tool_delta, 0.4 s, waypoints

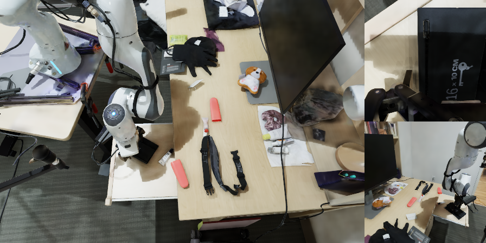R -206 981 359, 1 100 4, 49 -4 87, 88. Camera 919, 0 89 45, 100 0 0

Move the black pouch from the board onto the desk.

R499499502500499500500
